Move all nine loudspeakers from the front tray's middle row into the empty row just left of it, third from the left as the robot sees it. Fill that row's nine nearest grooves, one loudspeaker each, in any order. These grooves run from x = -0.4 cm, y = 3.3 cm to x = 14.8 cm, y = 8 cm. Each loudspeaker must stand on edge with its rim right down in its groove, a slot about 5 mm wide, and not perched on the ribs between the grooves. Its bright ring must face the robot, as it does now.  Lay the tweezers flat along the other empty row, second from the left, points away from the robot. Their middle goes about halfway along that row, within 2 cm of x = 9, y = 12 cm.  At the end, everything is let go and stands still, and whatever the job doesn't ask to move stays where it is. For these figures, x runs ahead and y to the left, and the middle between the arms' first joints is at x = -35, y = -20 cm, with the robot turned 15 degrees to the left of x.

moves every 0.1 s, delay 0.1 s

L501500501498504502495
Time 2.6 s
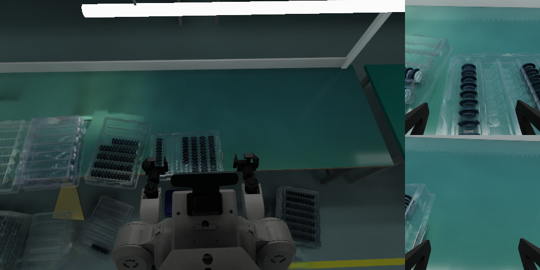C564 R564811371496537593600497505089e565801212 L442810364497535594600499504089e451800206

R500502499 L506497504497510503495
R500503499 L509497508496515505490
R500502499 L509495512496518507490
L512494516496519508490
L514496518495519508490
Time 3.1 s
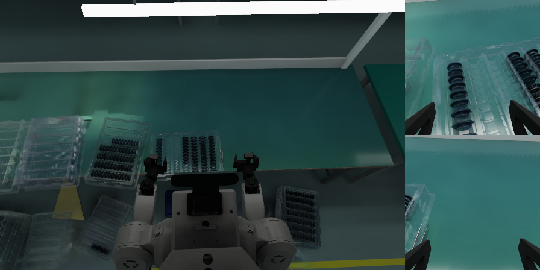C564 R564811371496537593600497505089e565801212 L445810367516543589598505479073e435800212

L516497522495519508490
L519496524495519508490
L519496527495519508490
L519496528496519508490
L520497530496519508490
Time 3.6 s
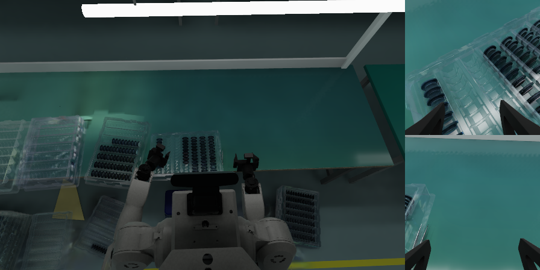C564 R564811371496537593600497505089e565801212 L456811379541557572583510445050e412800235

L520498531495519508490
L521499533495519509490e467484571
L523500535494521509490e470480577
L524501536494523510490e474476582
L524502539493525511490e479473587
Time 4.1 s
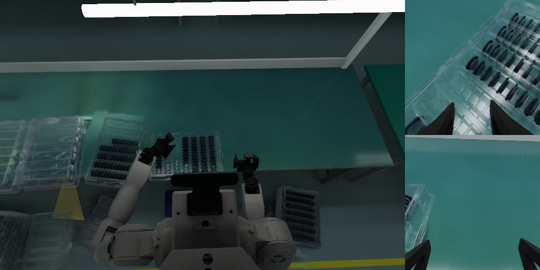C564 R564811371496537593600497505089e565801212 L465813389552566554565510425030e400795259

L524504540492527512490e484469591
L525505541492529512490e489466595
L524507540491531513490e494463597
L522508540490533514494e500460599
L518511537490535515500e505458598
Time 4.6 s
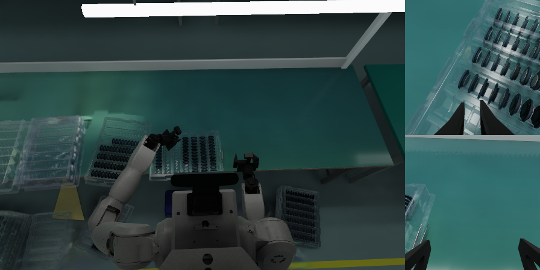C564 R564811371496537593600497505089e565801212 L473816396558573536546507412014e397789278

L515513536489537516500e511456597
L510513531490535516500e513458588
L506513528490533515500e515461580
L503513523492526513500e515469563
L501513518495519510500e513477547
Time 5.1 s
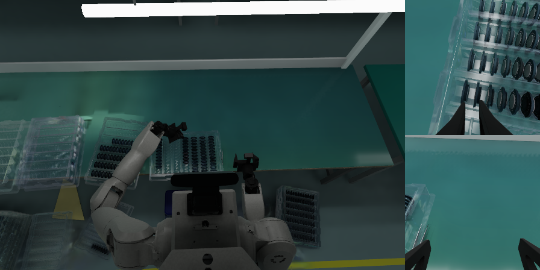C564 R564811371496537593600497505089e565801212 L477821402557581512518502402014e398782297

L499511514497512507500e510485530
L498505511500505504500e506494514
L500505503
L502509498
L503509497
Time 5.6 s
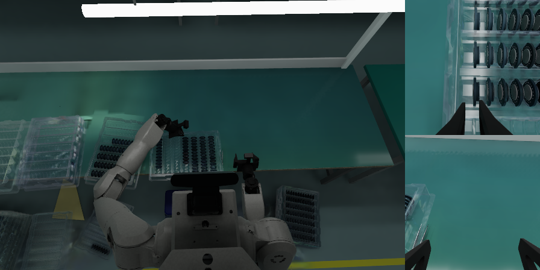C564 R564811371496537593600497505089e565801212 L476825406553584504507500400014e401778306

L502508498
L501505499
L501502500
L502501499
L502501500
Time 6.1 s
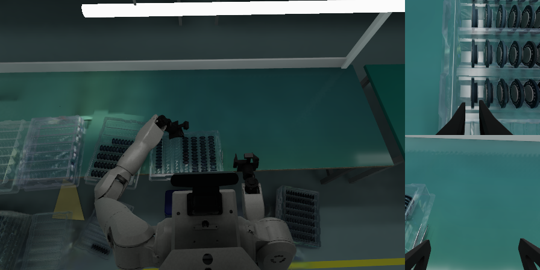C564 R564811371496537593600497505089e565801212 L476827406553585503507499400014e401779306

L502501499
L502500500
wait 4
L501505499
L503508498
L503510498
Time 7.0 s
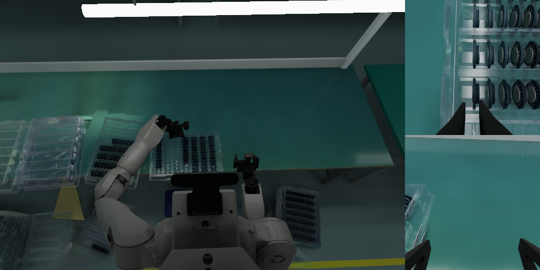C564 R564811371496537593600497505089e565801212 L477828406553585504507501400014e402779306

L502510497
L501508498
L500507499
L500507500
L499508499
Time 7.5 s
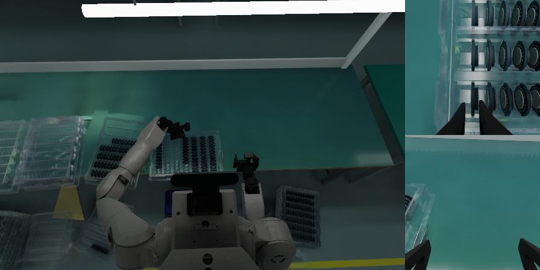C564 R564811371496537593600497505089e565801212 L478831406553585504507500400014e403780305

L499506499
L500504498
hold
hold
hold
L500501500
L500502500
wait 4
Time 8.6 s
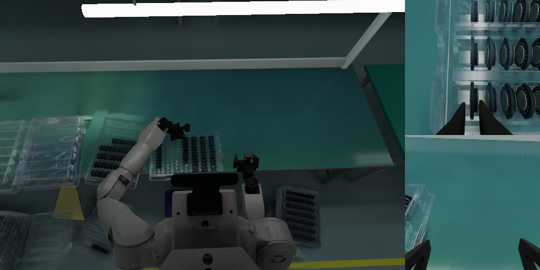C564 R564811371496537593600497505089e565801212 L478833405553585504507500400014e403780305

hold
L500500500500500500495
L500500500500500500495
L500500500500500500494
L500500500500500500495
L500500500500500500495
hold
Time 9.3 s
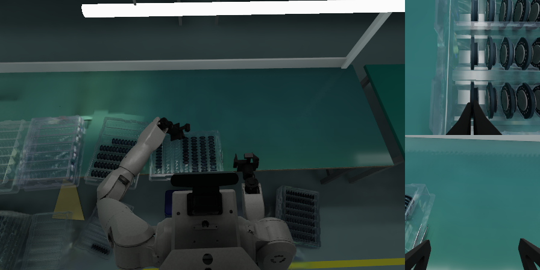C564 R564811371496537593600497505089e565801212 L478833405553585504507500400003e403780305

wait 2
L499492500500500500505
L499484501
L497475501
L497469498
L491471491
L485476487
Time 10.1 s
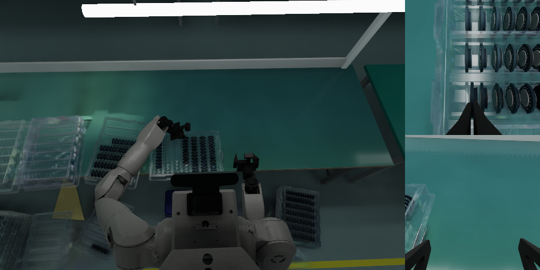C564 R564811371496537593600497505089e565801212 L478825403553585503506500400003e399779304

L477487478
L473498471
L477504474
L481508478
L485508483
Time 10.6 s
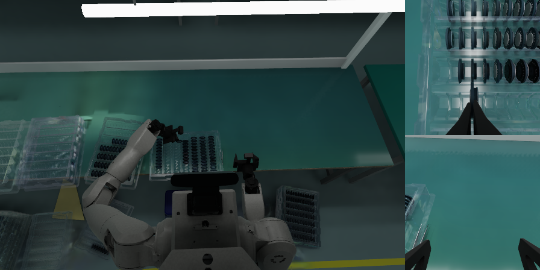C564 R564811371496537593600497505089e565801212 L468822393552585503506500400003e390777296

L492505487
L494507494
L495509498
L497509499
L498506499
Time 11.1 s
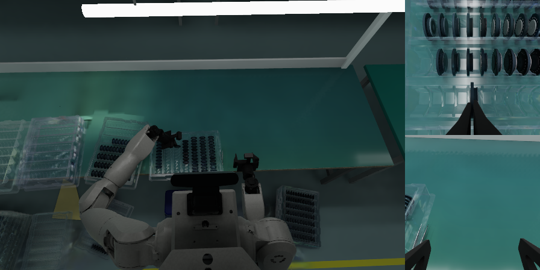C564 R564811371496537593600497505089e565801212 L467826389553585503506500400003e387777291

L498506499
L498507500
L499507501
L499507501
L501505500
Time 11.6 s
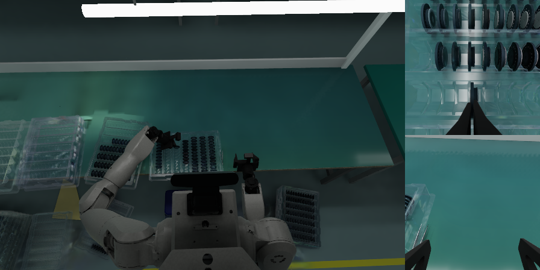C564 R564811371496537593600497505089e565801212 L465829389553585503507500400003e388778290

L501503500
hold
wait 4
L500501501
L500504501
L499507501
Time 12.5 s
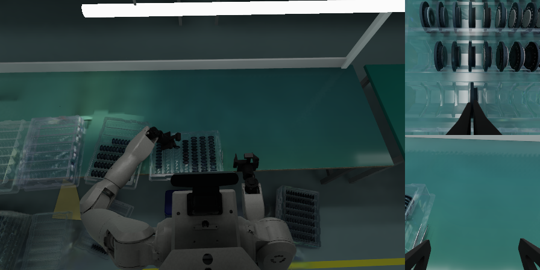C564 R564811371496537593600497505089e565801212 L465831389553585504507500400003e388779290

L499508500
L500508499
L500506499
L500503499
hold
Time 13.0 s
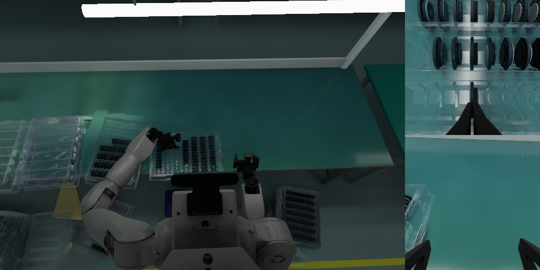C564 R564811371496537593600497505089e565801212 L465833390553585504507500400003e389779290

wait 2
L500500500500500500515
L500500499500500500515
L500494500500500500510
L499488500
L500483502
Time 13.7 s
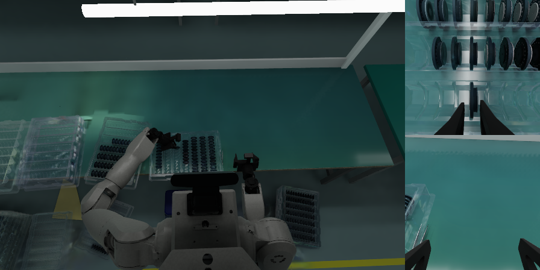C564 R564811371496537593600497505089e565801212 L466832389553585503507500400016e389779291

L501480502
L506481508
L511483512
L520490519
L527494521
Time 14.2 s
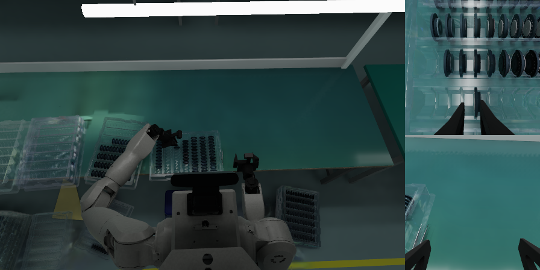C564 R564811371496537593600497505089e565801212 L469825393553585504507501400016e390778294

L521498515
L517501510
L512507510
L507507508
L506507504
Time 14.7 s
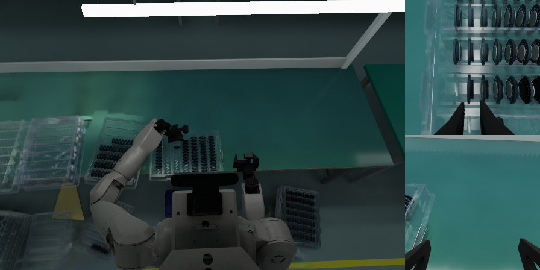C564 R564811371496537593600497505089e565801212 L477827399553585503507500400016e398780301

L504509502
L503509503
L502508502
L501506501
L500506501
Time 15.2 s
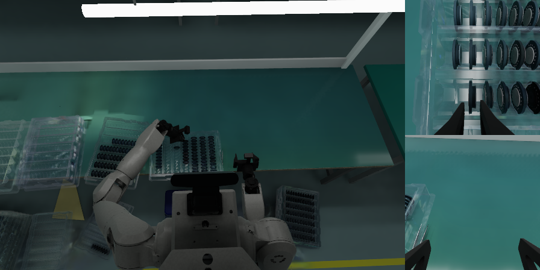C564 R564811371496537593600497505089e565801212 L478831400553585504507500400016e400781301

L500507501
L500508500
L501507499
L501504499
hold
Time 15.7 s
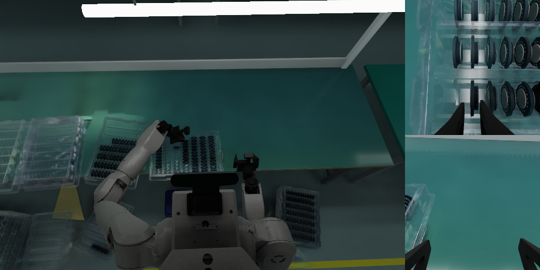C564 R564811371496537593600497505089e565801212 L478833400553585504507500400016e400781301

hold
hold
L500500501500500500495
L500500500500500500495
L500500500500500500493
L500500500500500500494
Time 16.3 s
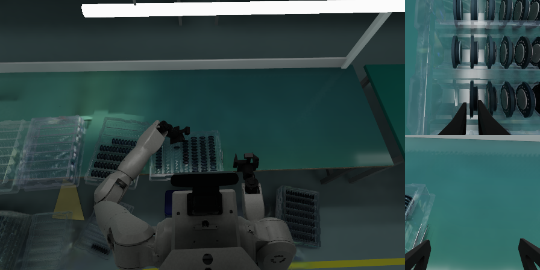C564 R564811371496537593600497505089e565801212 L478833400553585504507500400009e401781301

L500500500500500500495
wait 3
L500492501500500500505
L499484501
L497476500
L497469498
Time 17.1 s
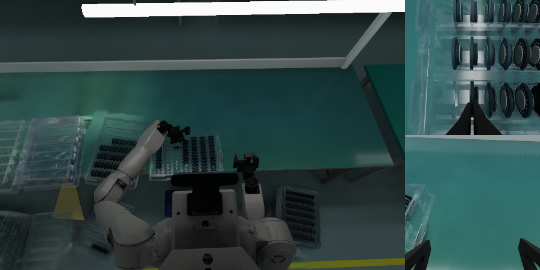C564 R564811371496537593600497505089e565801212 L478829399553585503506500400003e398780301

L491472491
L485477487
L477489478
L473500471
L477505473
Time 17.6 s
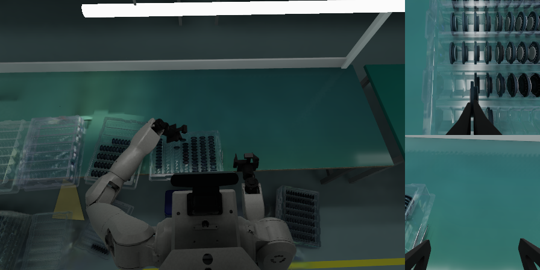C564 R564811371496537593600497505089e565801212 L470820392553585505506501400003e391777296

L481509477
L485509482
L491506487
L493508493
L495511497
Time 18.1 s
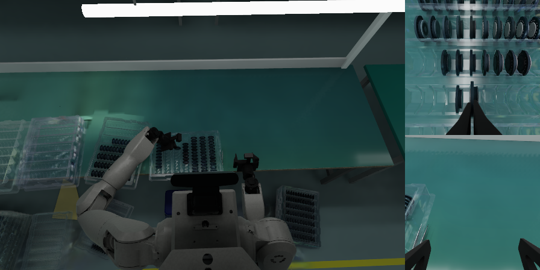C564 R564811371496537593600497505089e565801212 L467825384552585503506499400003e385777288

L497510498
L498508499
L498509499
L498508500
L499507499
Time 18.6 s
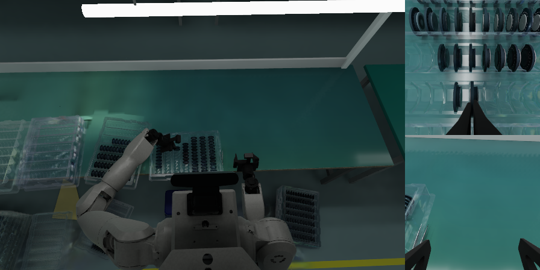C564 R564811371496537593600497505089e565801212 L465828384553585504507500400003e385777287

L500508499
L501507500
L500504500
hold
hold
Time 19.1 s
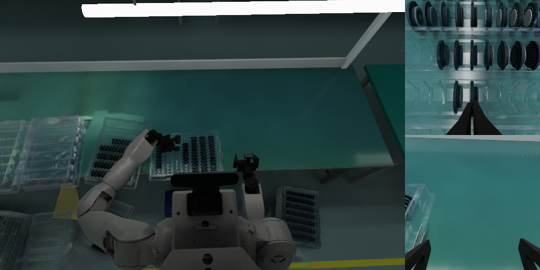C564 R564811371496537593600497505089e565801212 L465830385553585504507500400003e386778287

hold
L500503500
L501505499
L500507499
L500508499
L500509499
L500507499
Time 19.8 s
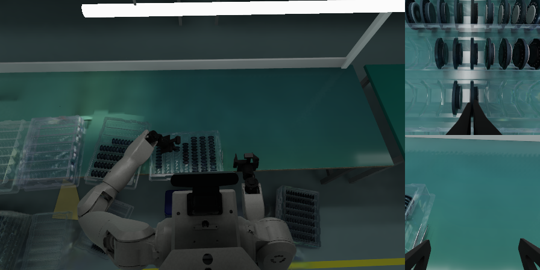C564 R564811371496537593600497505089e565801212 L465832385553585504507500400003e386779286

L500504499
hold
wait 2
L501501500499500500515
L501500500499500500515
L500494501500500500510
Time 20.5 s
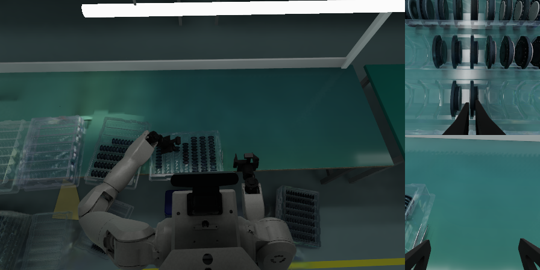C564 R564811371496537593600497505089e565801212 L466834384553585504507500400016e387779286

L498487501
L499482502
L501479503
L506480508
L512483511
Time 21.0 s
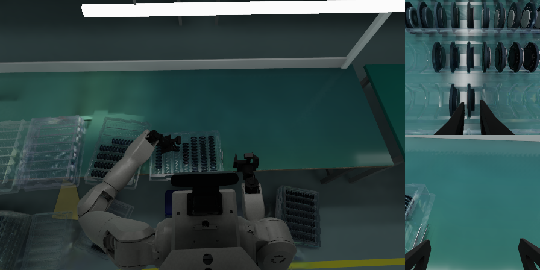C564 R564811371496537593600497505089e565801212 L467828385553585503507499400016e388779289

L521489518
L528493521
L521497516
L516501511
L512506511
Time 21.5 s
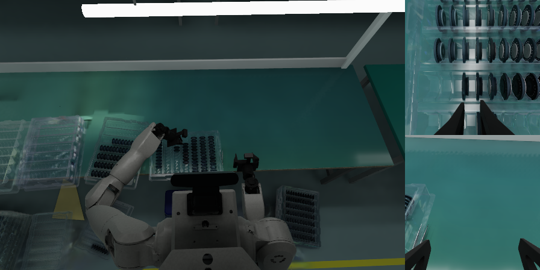C564 R564811371496537593600497505089e565801212 L476825394553584504507501400016e394780296

L507507508
L507507504
L504509502
L503508503
L501507502
